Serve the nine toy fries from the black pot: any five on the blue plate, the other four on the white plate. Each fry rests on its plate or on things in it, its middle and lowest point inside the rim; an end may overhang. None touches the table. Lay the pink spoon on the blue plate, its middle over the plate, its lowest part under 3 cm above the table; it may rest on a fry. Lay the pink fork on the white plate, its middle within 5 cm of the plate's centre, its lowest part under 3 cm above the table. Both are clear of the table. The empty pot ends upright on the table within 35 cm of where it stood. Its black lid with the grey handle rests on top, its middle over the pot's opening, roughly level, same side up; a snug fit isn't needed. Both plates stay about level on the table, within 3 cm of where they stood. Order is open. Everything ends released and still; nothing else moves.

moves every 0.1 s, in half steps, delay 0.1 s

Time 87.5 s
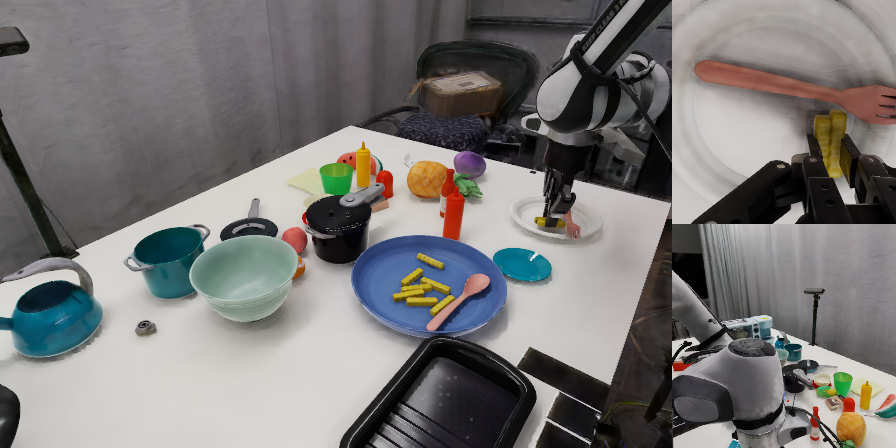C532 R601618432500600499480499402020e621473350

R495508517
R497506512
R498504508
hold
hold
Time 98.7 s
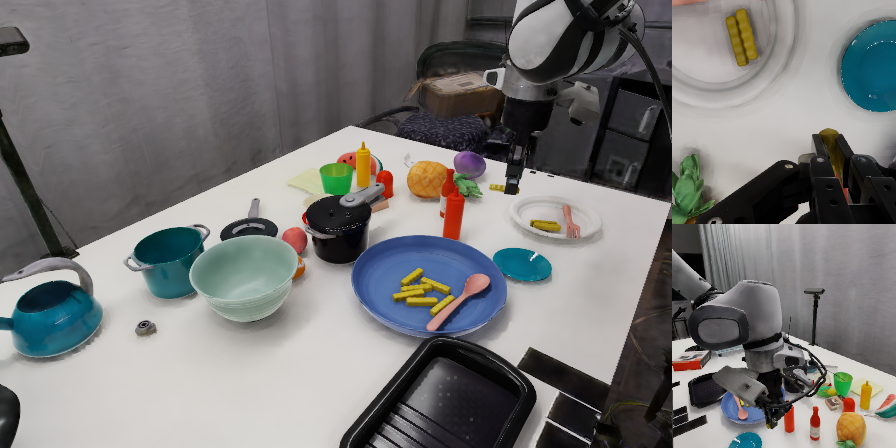C532 R577596425500600500458500409011e621465337

R569518536500486500490
R560516531500488500490
R565518535500488500490
R570520538502486501490
R559516535502488501490
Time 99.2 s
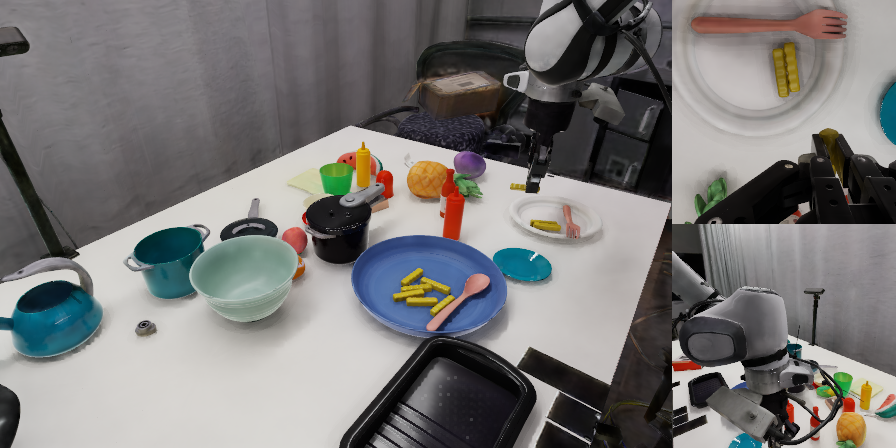C532 R588599431500600499465499406011e623466340

R562524538500488500490
R564530539500486500490
R552528535500488500490
R546542536500488500490
R537550531500488500490
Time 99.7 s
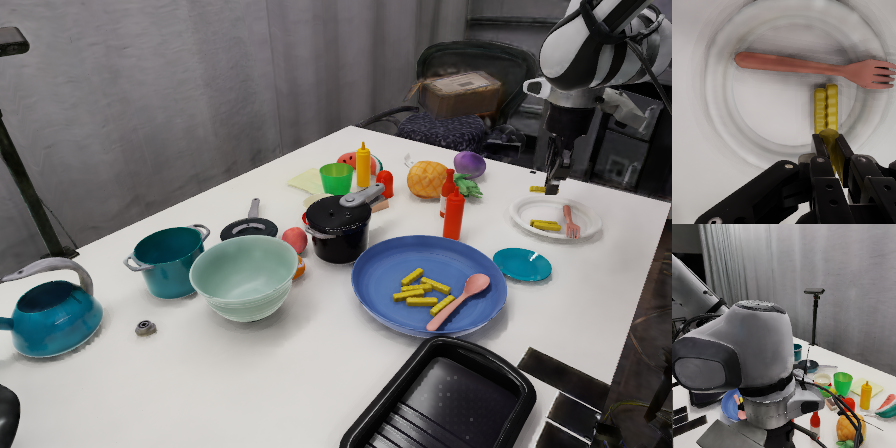C532 R602604437500600500474500403011e624469345

R529554529500488500490
R517540521500492500490
R506538516
R497532512
R493530510
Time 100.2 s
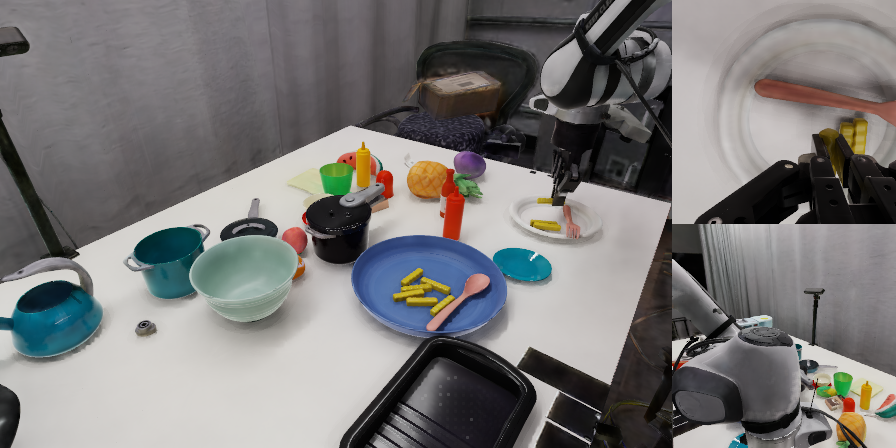C532 R607612441501600499479499402011e622473351

R493528509
R495524509502498501490
R497522510
R496520507
R496518507
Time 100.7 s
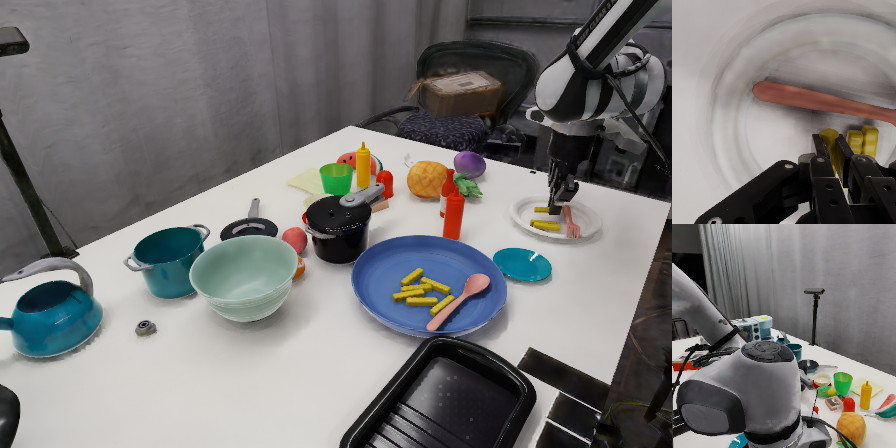C532 R607617441501600500480500402011e620475353

R496516507
R496510507
R498506508
R496502507
R496500507
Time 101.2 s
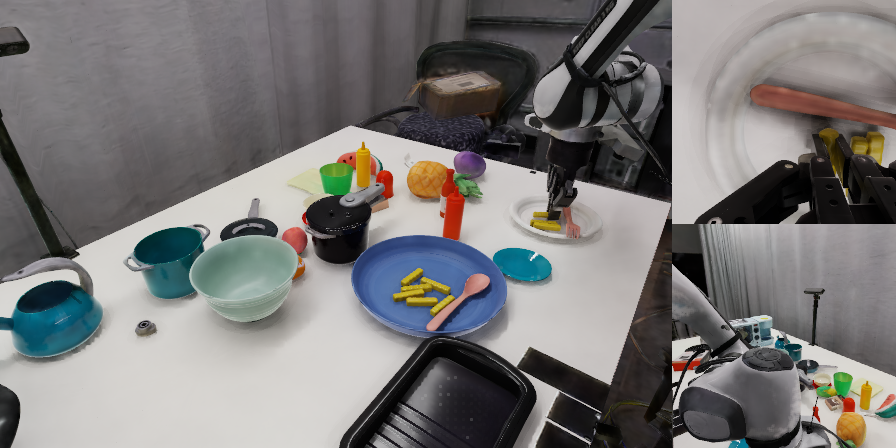C532 R607620441501600500480500402011e620477355

R496498507
R496498507
R496500505
hold
hold
hold
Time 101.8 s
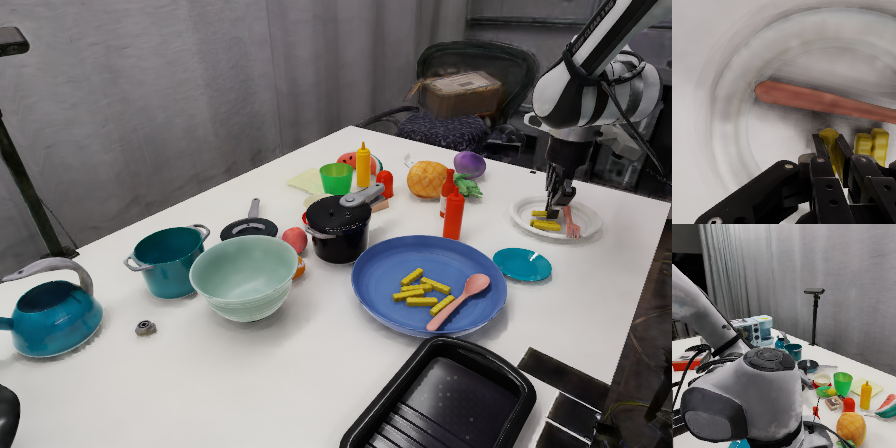C532 R606620442500600500480500402011e620477355

hold
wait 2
R500498500500498500519
R500498500500498500519
R495454495500502500519
R490412491500504500510
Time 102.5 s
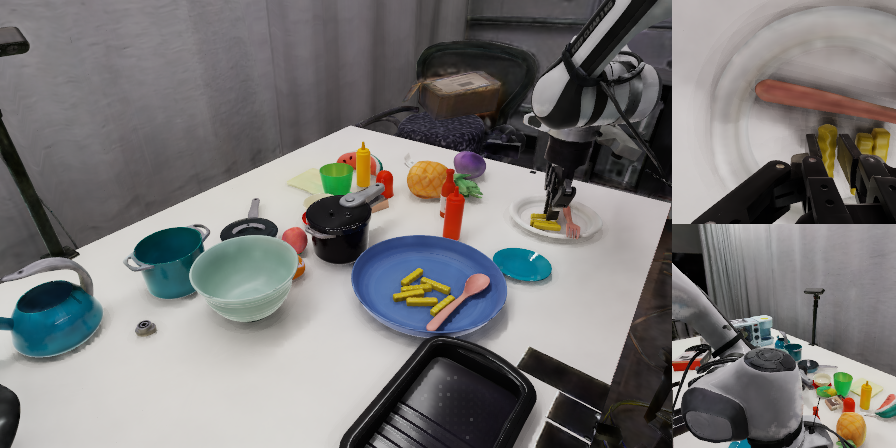C532 R606620442500600500481500402025e620477354

R471402471498510499500
R457404446496514499500
R461430439494512498500
R459458424495512496500
R459476418495514495500
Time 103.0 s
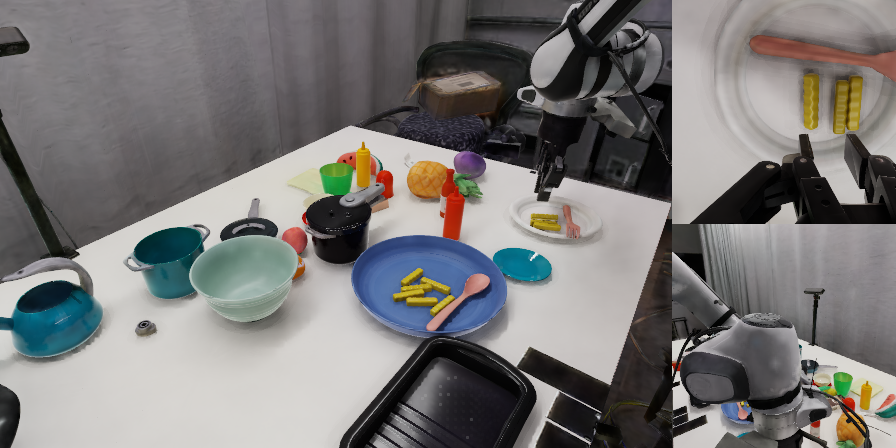C532 R598607440497600502476501403031e621471348

R469486427496514493500
R463488425496514493500
R458488426497516495500
R468486435497514495500
R463486431499514496500
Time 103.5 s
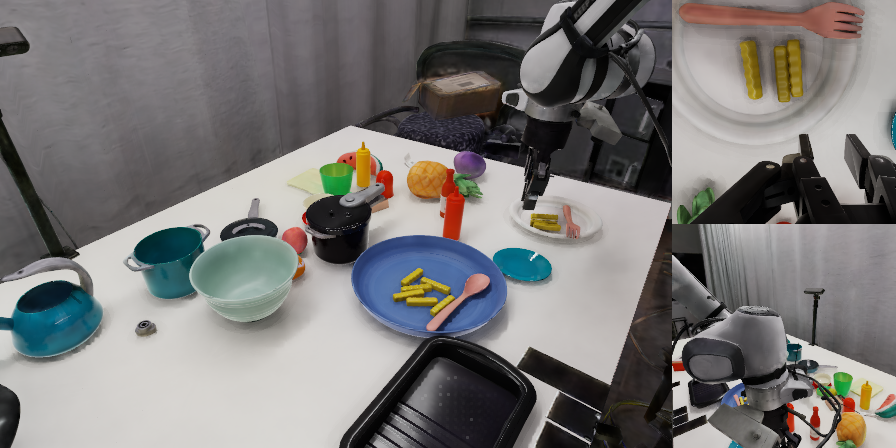C532 R587606430498600500470499405031e620469343

R459486430499516496500
R467488439501514496500
R460488435501514496500
R457490432501514496500
R465490440501512496500
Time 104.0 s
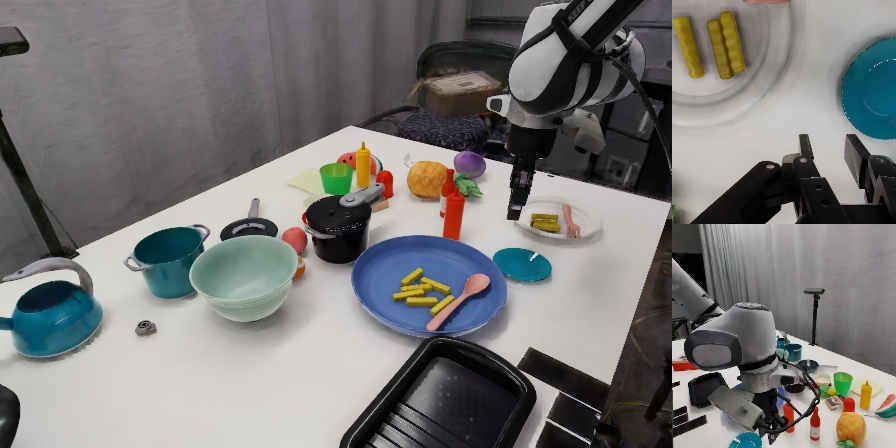C532 R577606420498600499462498407031e618468339

R458490436503514497500
R454490433503516497500
R462490442503514497500
R458490436503514497500
R454490435503514497500
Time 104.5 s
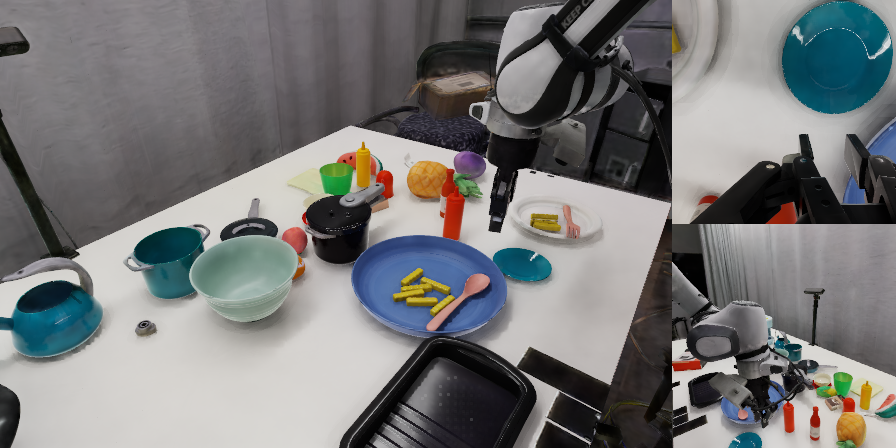C532 R566606411499600499456498410031e616467335

R464492444503512497500
R457492438503514497500
R454492435501516496500
R464492444501514496500
R458492443503514497500
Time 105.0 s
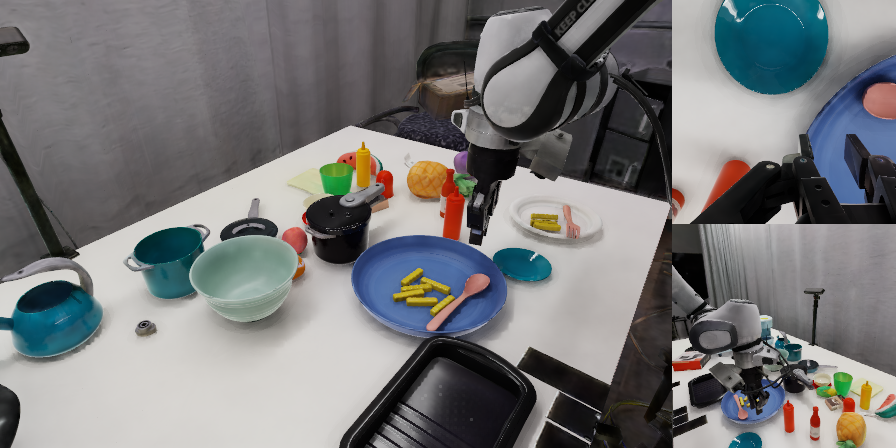C532 R555606401499600499449498414031e613467331

R454494441503514497500
R462494452503512497500
R454500448503512497500
R452506449503514497500
R458508457503514497500
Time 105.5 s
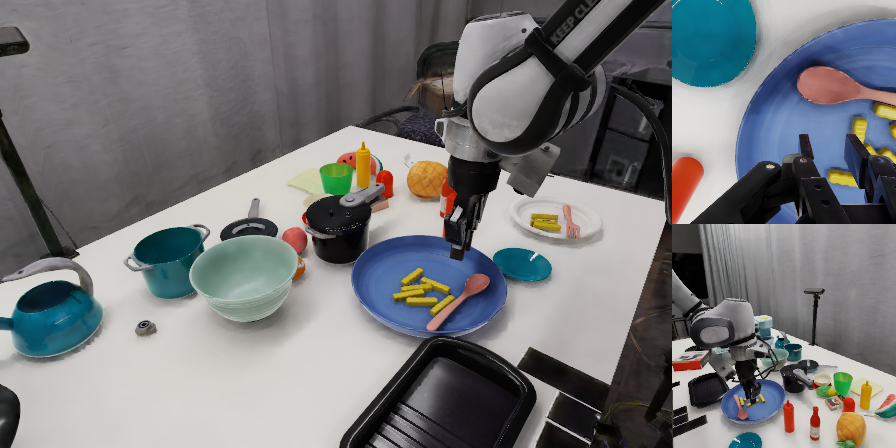C532 R545606391498600498443498418031e611467328

R467528468503512497500
R478542481504510495500
R486548490504510495500
R490548493503510497500
R490536493501508496500
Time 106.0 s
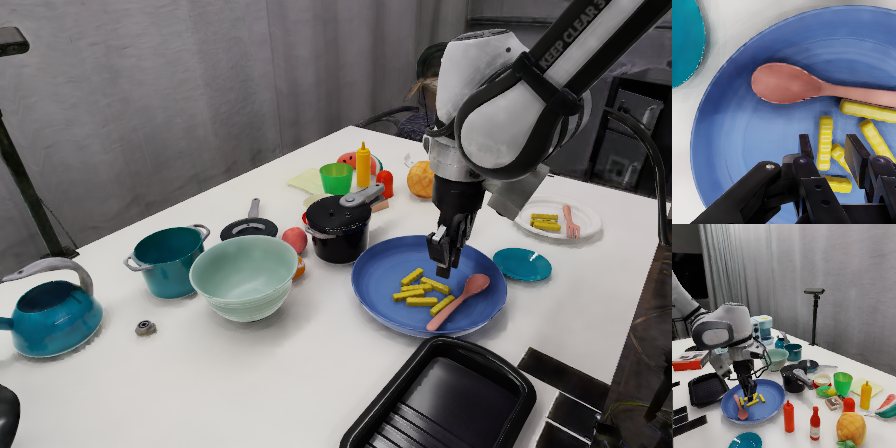C532 R539611386499600499440499420031e607469328

R493522494501506498500
R495510496
R497504497
R497502495
R499502496
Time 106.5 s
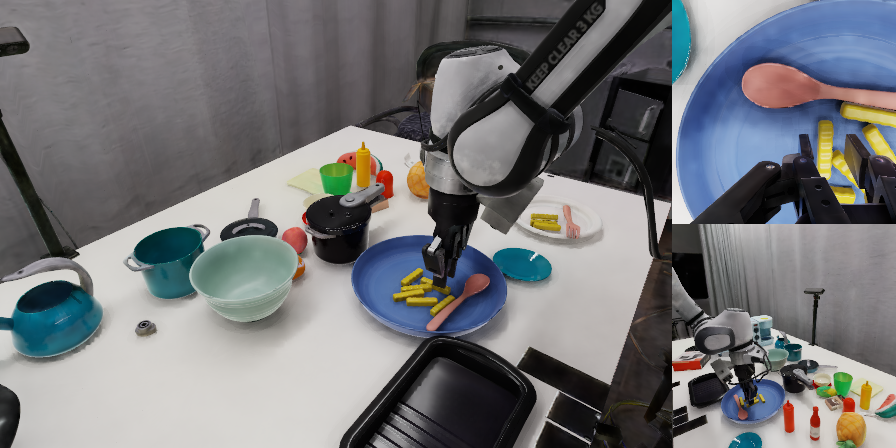C532 R539615385500600499438499421031e604471328

R499502496
R499504496
hold
R502510501
R503514503
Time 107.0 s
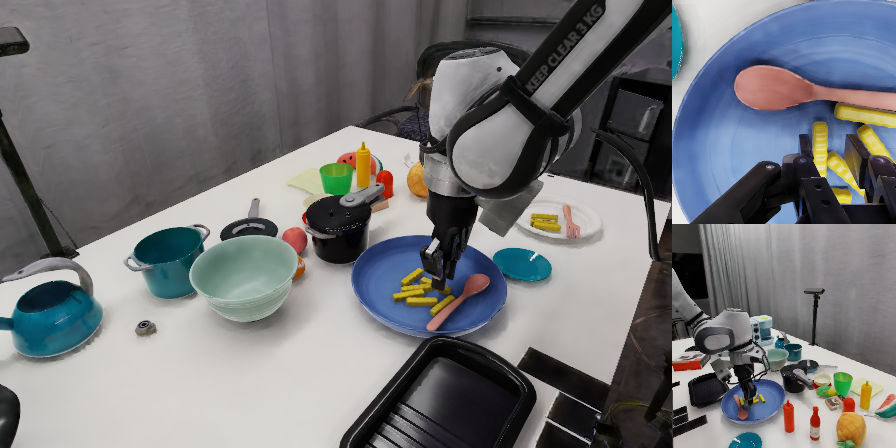C532 R538615384500600499437499422031e604471328

R503518503
R503520503
R501520502
R499518502
R498510501
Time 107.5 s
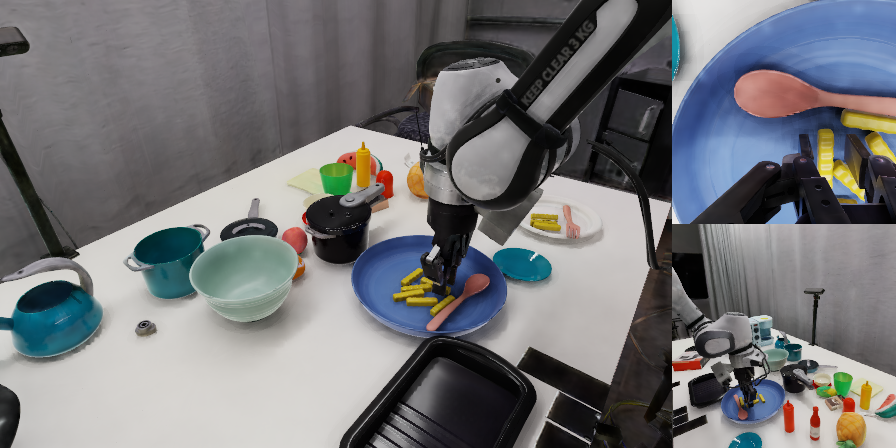C532 R539618385500600500437500423031e602473329

R496506501
R496500499
hold
hold
hold
hold
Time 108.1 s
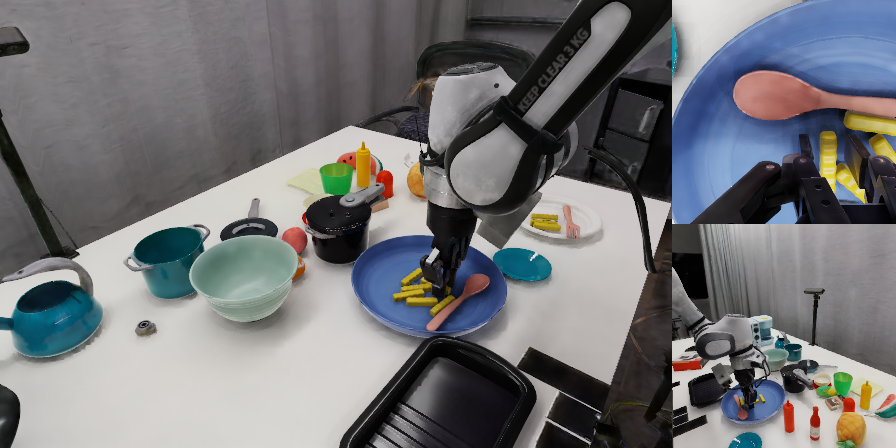C532 R539619385500600500436500423031e601473329

hold
hold
hold
hold
R501500502500500500470
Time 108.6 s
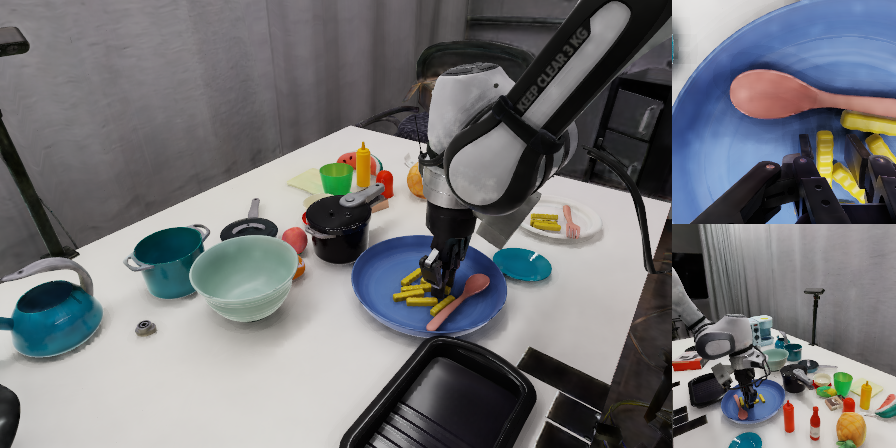C532 R538619384500600500437500422031e601473329

R501500502500500500470
R502500501500500500473
R500500500500500500483
R500500500500500500491
R500500500500500500491
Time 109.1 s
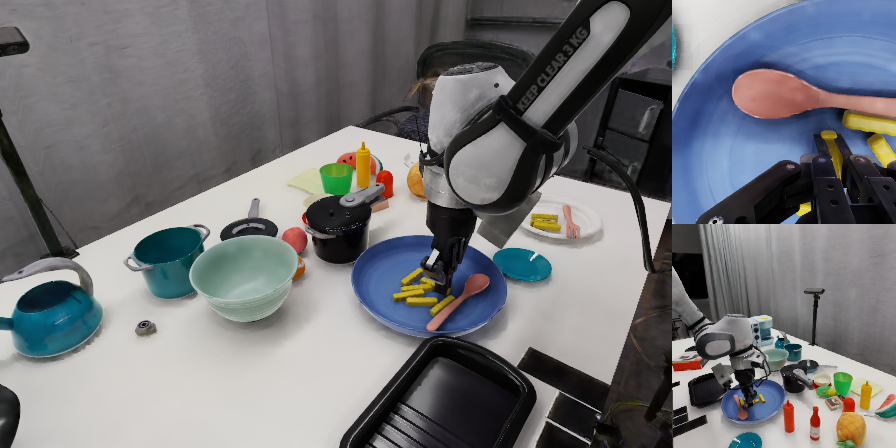C532 R538619385500600500437500422009e601473329

R500500500500500500491
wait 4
R507454506500498500491
R512410510500496500491
R534402528500492500491
R561406540499488498491
R567434535497490495491
R583460538498488493491
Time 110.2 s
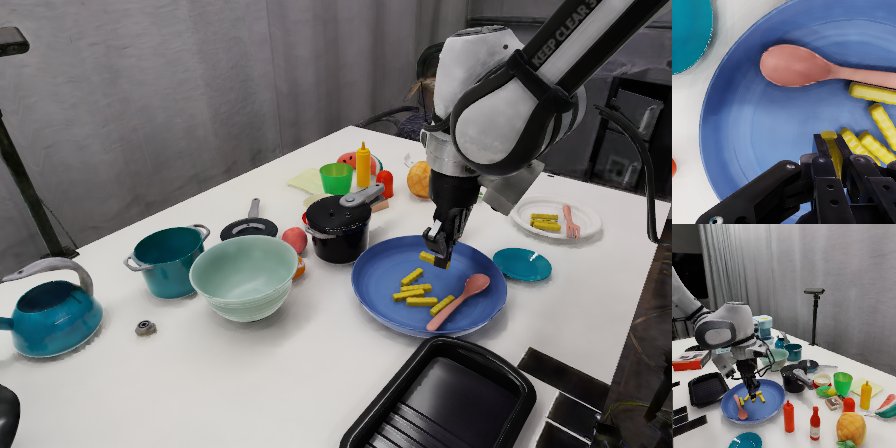C532 R539608390497600501440499420009e607469328

R587478539498486493491
R576488532498488493491
R579490537498488493491
R582490542498486493491
R572490533497488495491
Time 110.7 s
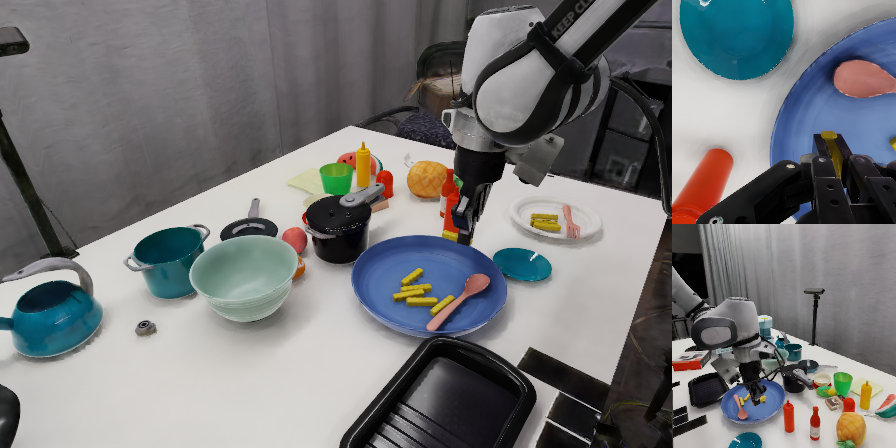C532 R551605400498600501445499416009e613467331

R577490536497488495491
R580488539497486495491
R570488532497488495491
R573488535497488495491
R577488538497488495491
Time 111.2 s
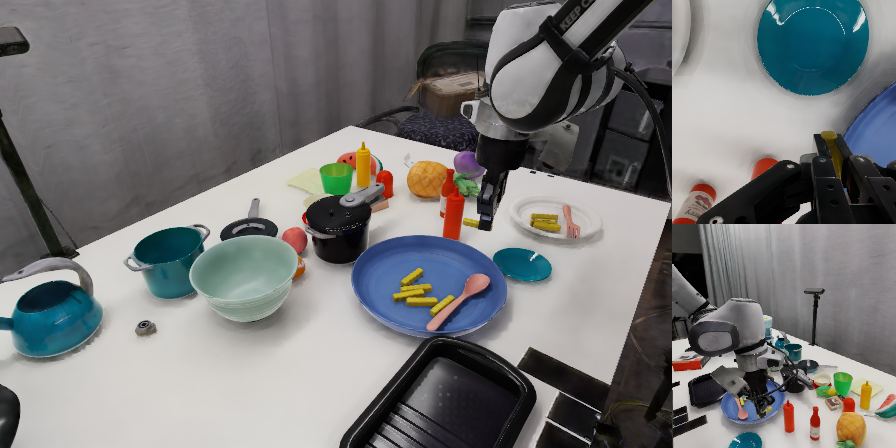C532 R562605410498600501451500413009e616467334

R566490531497490497491
R571488536497488497491
R572488541495488496491
R561488534495490496491
R563488541495490496491
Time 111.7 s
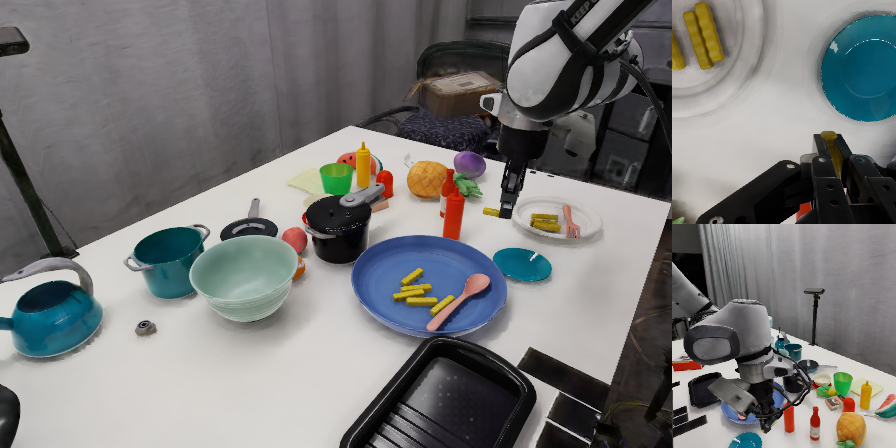C532 R574604419499600502458501409009e618467337

R564490545496488499491
R556492538496490499491
R560496544494490498491
R563498549495488496491
R552500544495490496491
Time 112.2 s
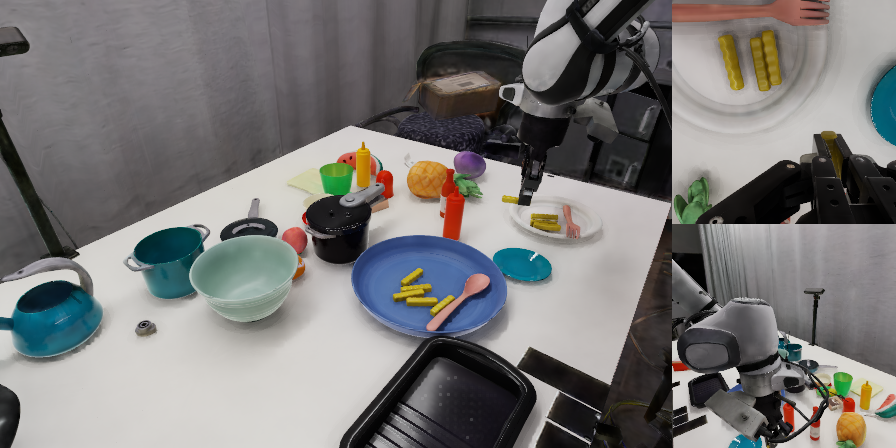C532 R585603428499600502464501407009e621467340

R557502549495490496491
R560502552495488496491
R554502546495490496491
R559506550495490496491
R560512552494488498491
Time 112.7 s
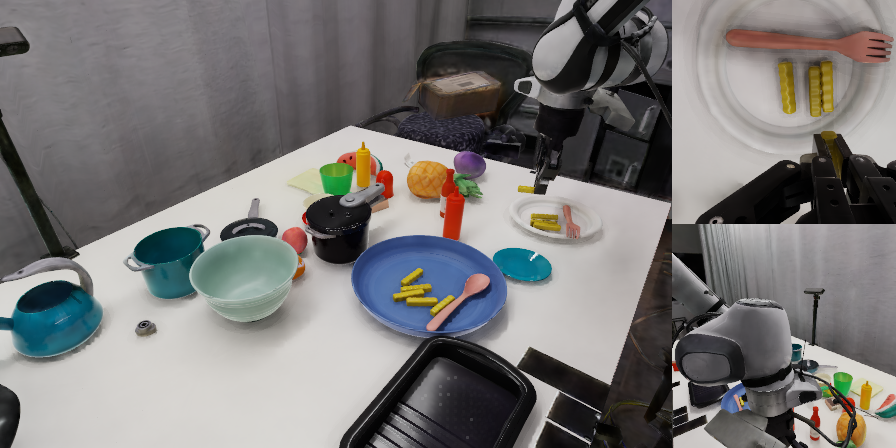C532 R596603438499600502471502404009e623469344

R552514546494490498491
R548532543494490498491
R539544538494490498491
R531550531494490498491
R516540523496494499491
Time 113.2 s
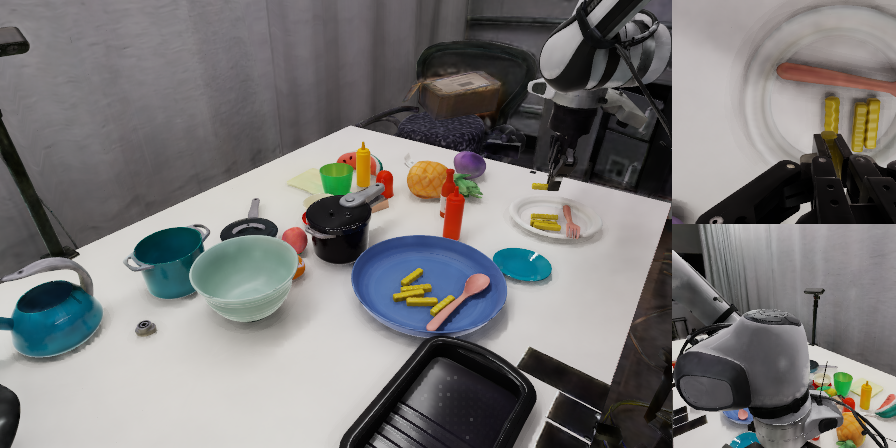C532 R606606446499600501477501403009e623472350

R506538516
R497536512498498499491
R493534509
R495534509
R497530510
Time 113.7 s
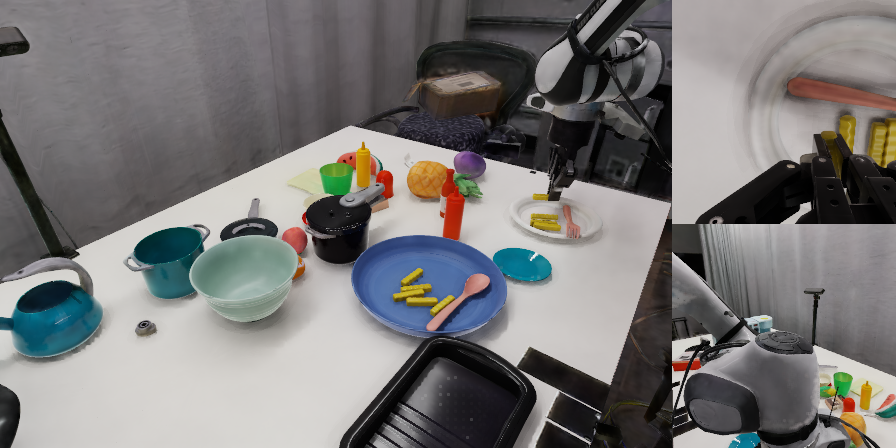C532 R608613447500600499480499402009e622476355

R500526508500498500491
R500524508
R498522508
R497522510
R497516510
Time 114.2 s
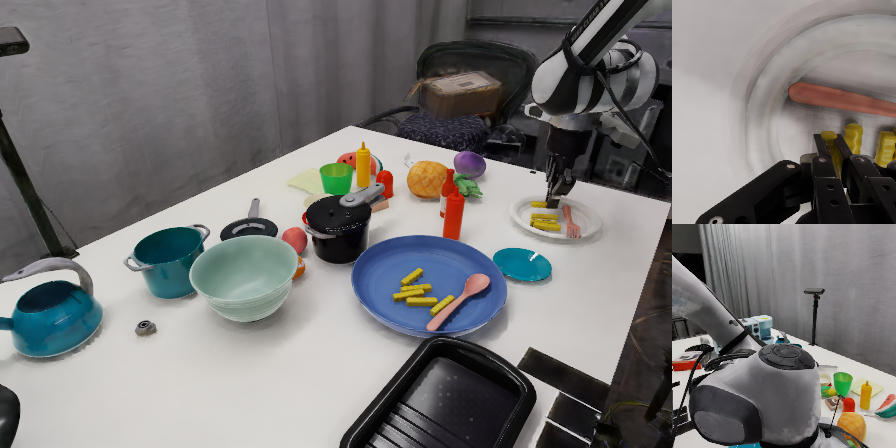C532 R608617447500600499481499402009e621478357

R498512508
R498506508
R498504508
R498502508
R498504506
R498504506
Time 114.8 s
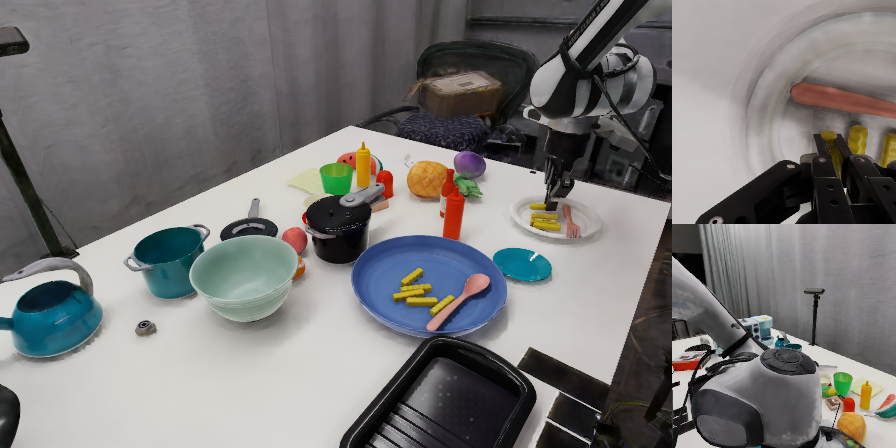C532 R608619448500600499481499402009e620479358

R499504504
hold
hold
hold
hold
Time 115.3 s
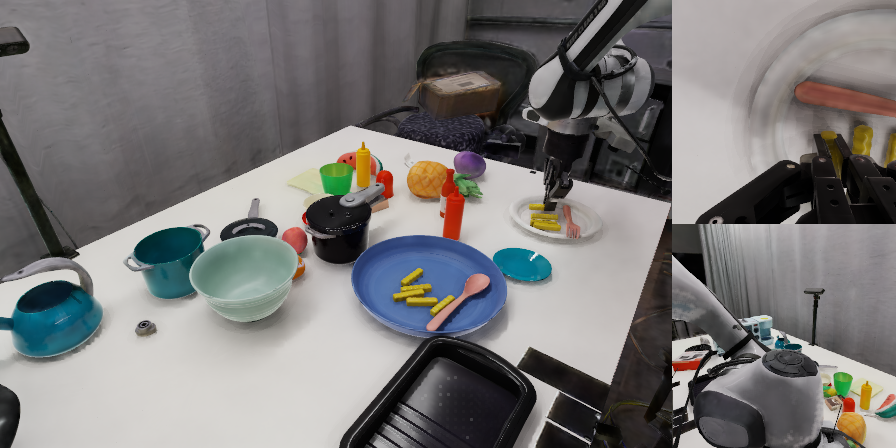C532 R608619448500600499481499402009e620480358

hold
R501498498500500500521
R501498498500500500521
R501462498500500500521
R501426498500500500511
R489396487
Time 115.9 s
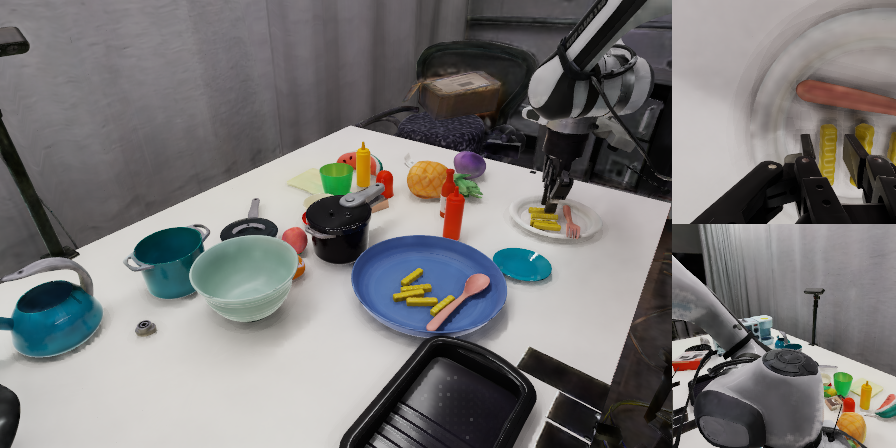C532 R608618449500600500481500402030e620479358

R481376470
R472370451
R464374436495502495500
R479412440495502495500
R496448447495504495500
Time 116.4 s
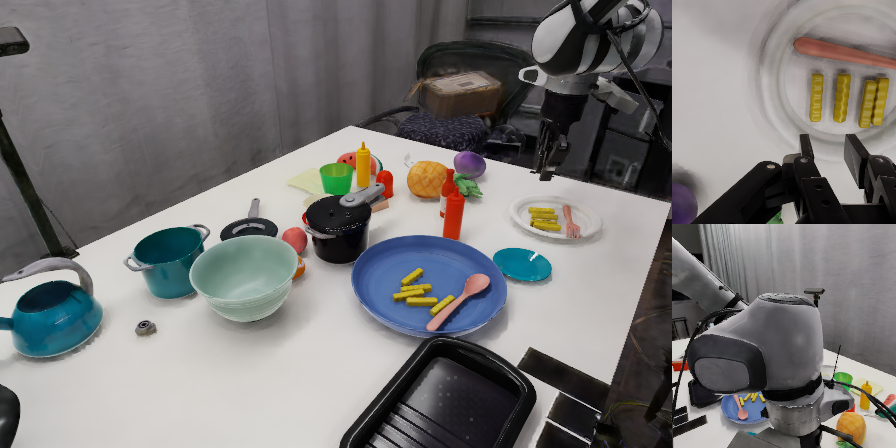C532 R602601449498600502482501402030e623472350

R516478459495504495500
R524494467494504492500
R522498473494504492500
R517496476496504493500
R512492479497502495500
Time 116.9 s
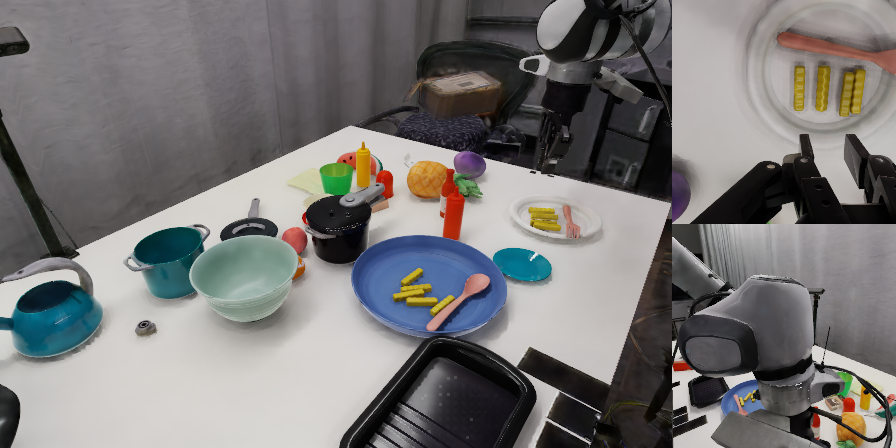C532 R600595445498600501482501402030e625468345

R507492483
R503492490
R501494496
hold
hold
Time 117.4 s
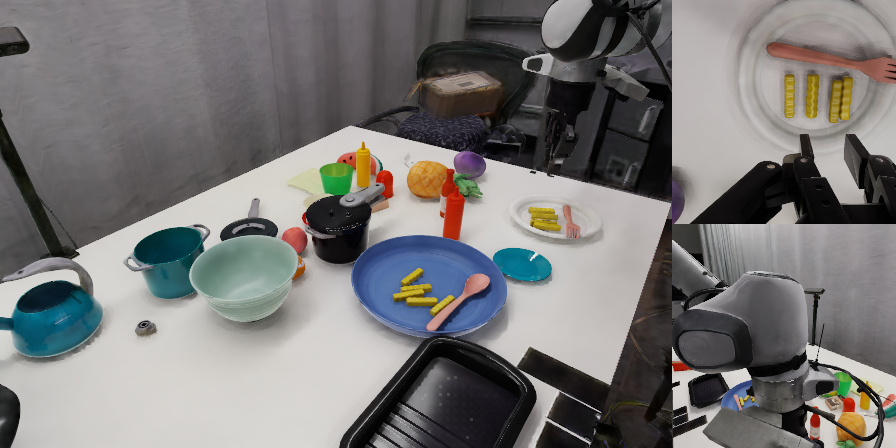C532 R601594443500600500481500402030e626467344

hold
hold
R499502502
R499502502
R499502502
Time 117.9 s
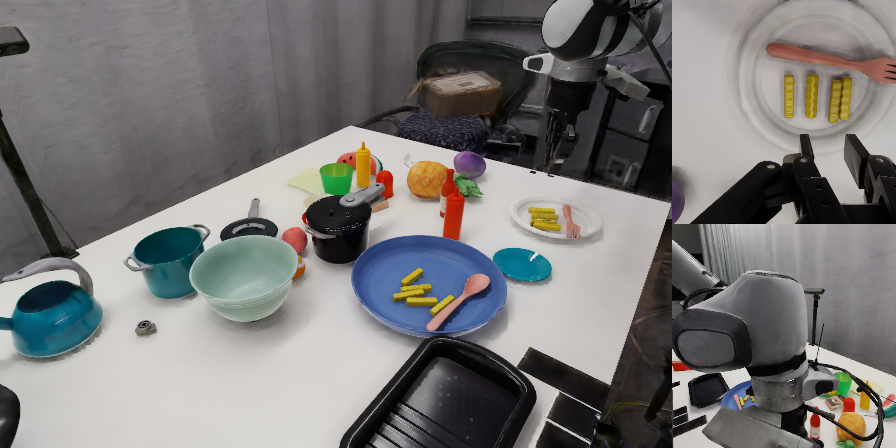C532 R601594443500600500481500402030e626467344

R499502502
R499502502
hold
hold
hold
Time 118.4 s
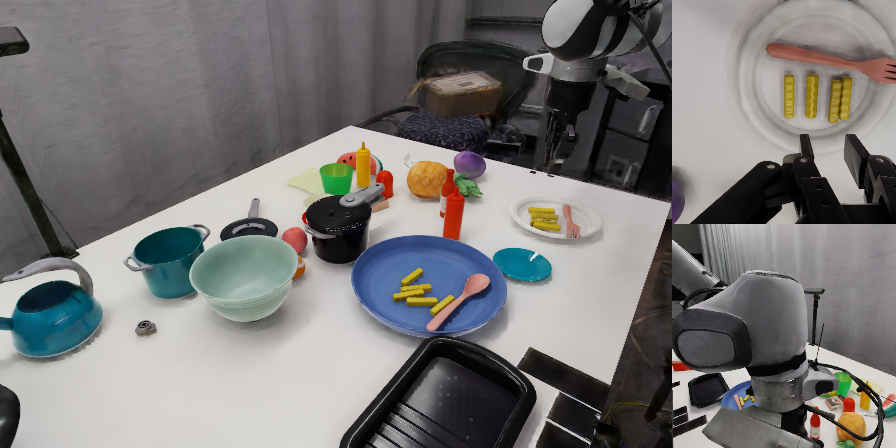C532 R601594443500600500481500402030e626467344

hold
hold
hold
hold
hold
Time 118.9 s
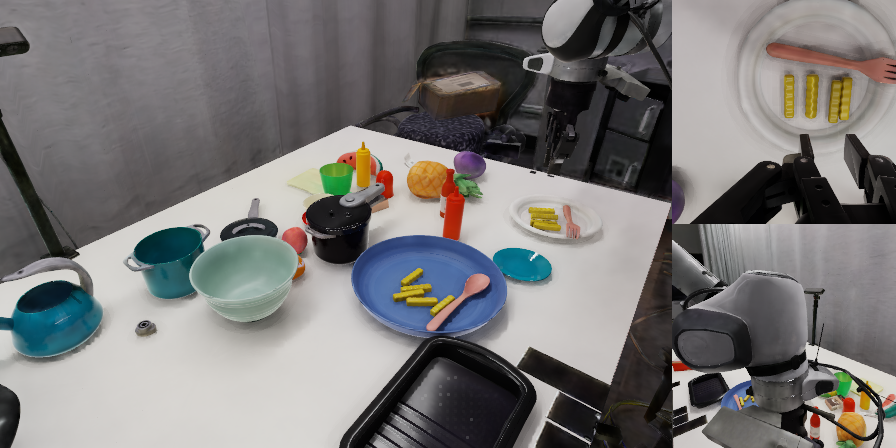C532 R601594443500600500481500402030e626467344

done
